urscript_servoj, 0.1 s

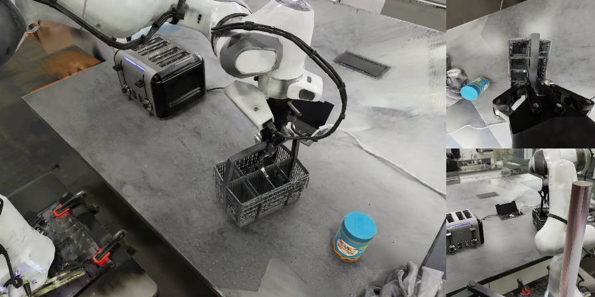R joints -17 21 -17 -96 7 115 -17, 551 -342 218, -3 2 -100, 34 94 1, 17. Camera 67 -619 765, 52 46 -72, 66 -75 0
servoj([-0.2994, 0.3618, -0.2958, -1.6742, 0.1144, 2.0003, -0.3029])
rq_move(204)

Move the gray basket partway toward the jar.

servoj([-0.2976, 0.3759, -0.3006, -1.6745, 0.1086, 2.0388, -0.2960])
rq_move(255)
